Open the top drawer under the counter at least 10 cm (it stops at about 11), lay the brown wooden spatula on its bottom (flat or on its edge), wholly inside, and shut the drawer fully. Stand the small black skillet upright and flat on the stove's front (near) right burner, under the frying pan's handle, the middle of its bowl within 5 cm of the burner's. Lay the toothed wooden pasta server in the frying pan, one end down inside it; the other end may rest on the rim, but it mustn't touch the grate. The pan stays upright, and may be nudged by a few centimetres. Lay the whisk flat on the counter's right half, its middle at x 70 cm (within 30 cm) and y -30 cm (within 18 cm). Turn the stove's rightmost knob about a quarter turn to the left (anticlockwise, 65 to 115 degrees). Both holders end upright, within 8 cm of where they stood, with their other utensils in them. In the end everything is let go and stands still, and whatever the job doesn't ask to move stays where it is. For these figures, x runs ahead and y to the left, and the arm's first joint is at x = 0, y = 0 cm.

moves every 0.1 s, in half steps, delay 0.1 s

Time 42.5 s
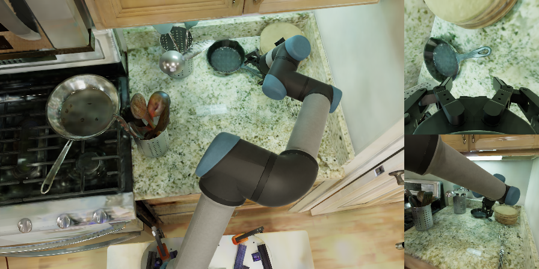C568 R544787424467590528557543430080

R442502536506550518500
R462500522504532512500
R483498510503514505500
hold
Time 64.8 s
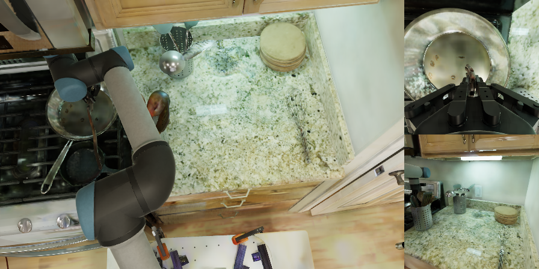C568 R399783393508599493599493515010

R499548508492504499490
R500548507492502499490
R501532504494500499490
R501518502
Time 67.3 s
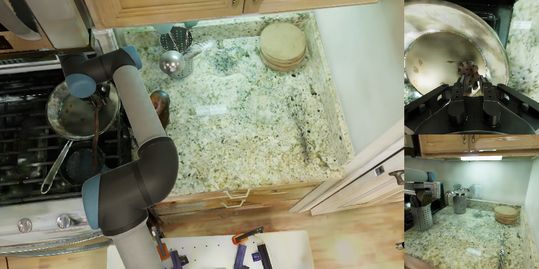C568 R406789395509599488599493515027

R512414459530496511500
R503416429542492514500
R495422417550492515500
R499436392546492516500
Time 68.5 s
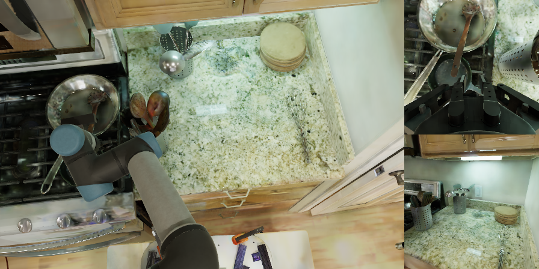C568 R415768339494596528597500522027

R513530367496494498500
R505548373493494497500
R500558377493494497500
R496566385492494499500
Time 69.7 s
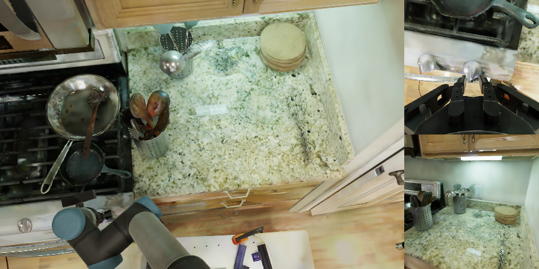C568 R413794290495598519596499529027

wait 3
R498510504
R497522507
R496530508
R497528507
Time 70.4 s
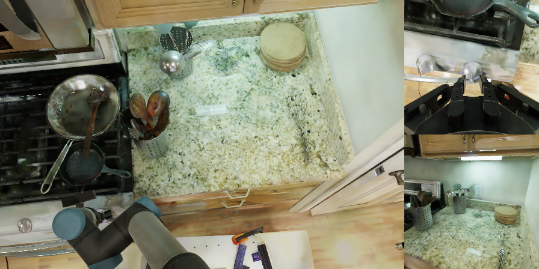C568 R413797291495598519596499529027

R499524506500496500500
R501520504500492500500
R502514503502476496500
R501510502503466493500
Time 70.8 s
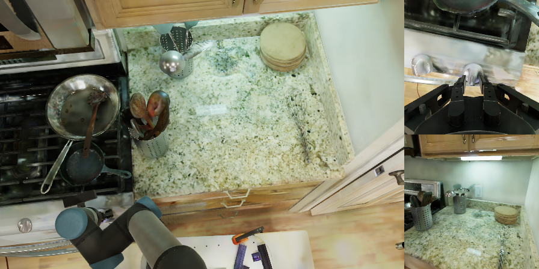C568 R412800292494598519594499533027

R501506502503446488500
R500504500502434486500
R500502500504424485500
R500502500504426485500
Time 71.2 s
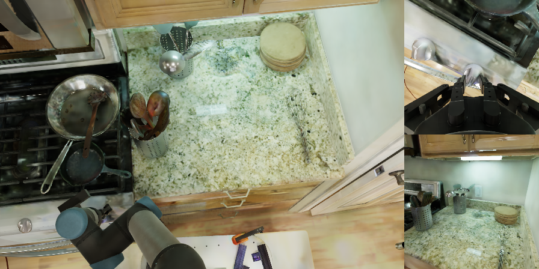C568 R413801292495598519578492563027

R500502500504426485500
R500502500504426485500
R500502500504426485500
R500502500504426485500
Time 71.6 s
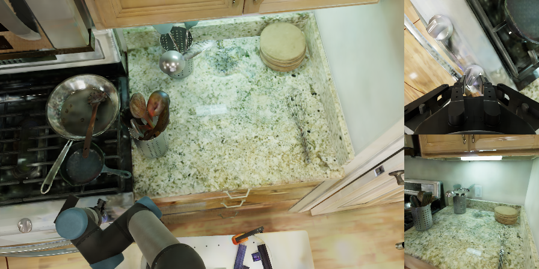C568 R413801292495598520539484590027

R499502498504426485500
R499500498502424486500
R500502500502426486500
R500502500504426485500
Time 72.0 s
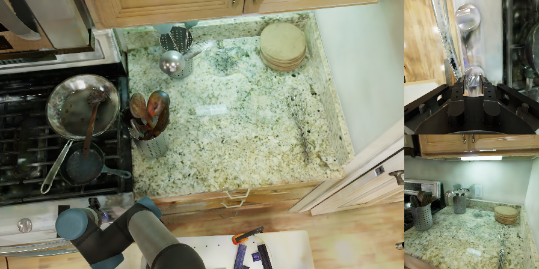C568 R413801292495598520492480598027

R500500500504426485500
R500500500504426485500
R500500500503452490500
R500500500502480496500
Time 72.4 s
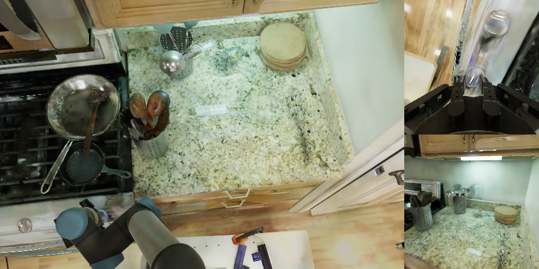C568 R413801292495598520448481583028

R502488499500506503500
R502478496500512503500
R503464493500510503500
R501458492
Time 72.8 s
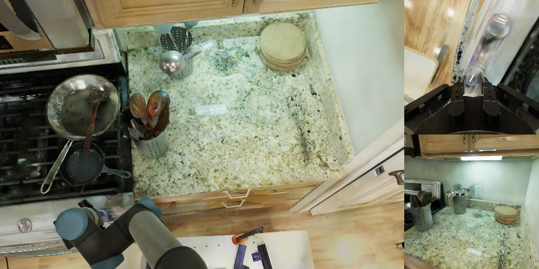C568 R413799292495598520448480583028

R501468494
R499484498
hold
hold
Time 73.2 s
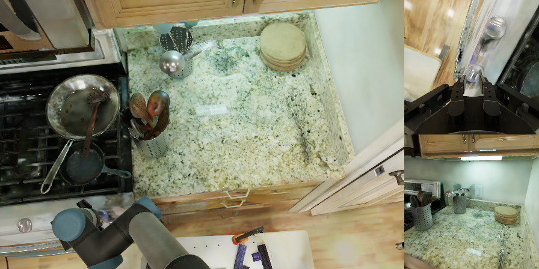C568 R413795291495598520449480584028

hold
R506488508500500500540
R513480518500500500540
R525464531500500500540
R531456539500500500540
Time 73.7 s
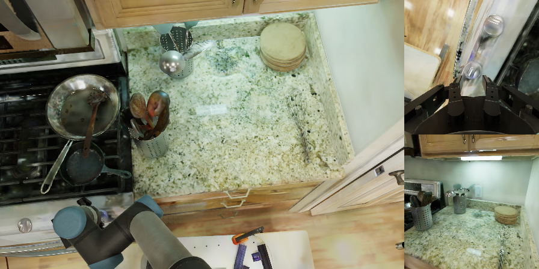C568 R415793292495598520449481584045

R539446541500500500534
R544444537500500500522
R549440534501500502510
R549438531
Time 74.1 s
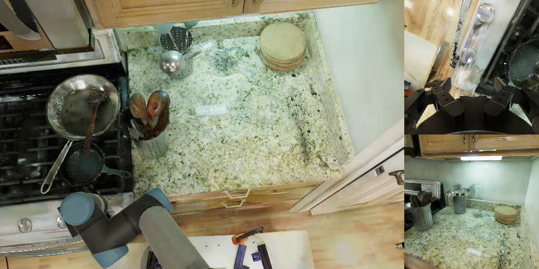C568 R422783299495598520448481584085

R531460519
R513482508
hold
hold
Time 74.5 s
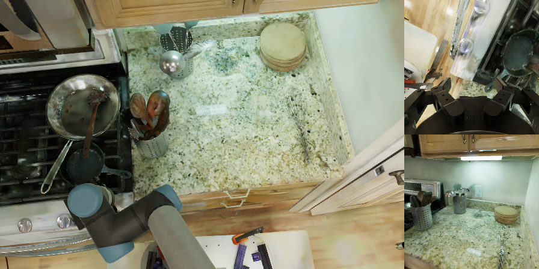C568 R427777302494598520449480583085

hold
hold
hold
hold
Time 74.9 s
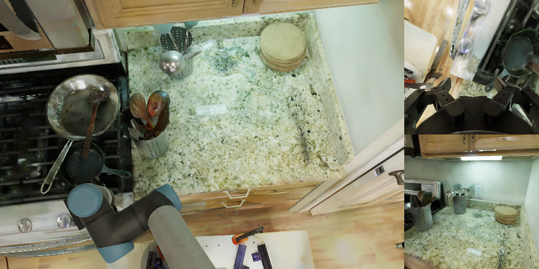C568 R427777302494598520449480583085

hold
hold
hold
hold
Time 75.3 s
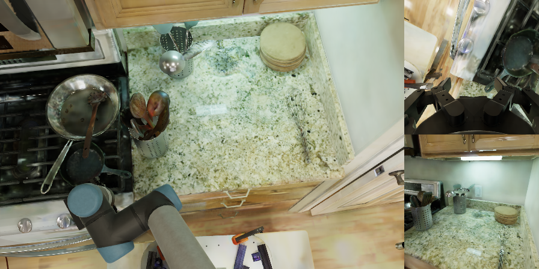C568 R427777302494598520449480583085

hold
hold
